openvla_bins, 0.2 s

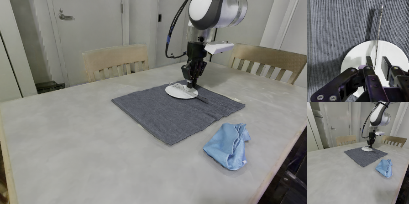R 156 -71 700, -3 88 47, -73 30 -61, 21. Camera 325, 5 -88 -48

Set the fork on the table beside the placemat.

128 131 130 127 128 128 61
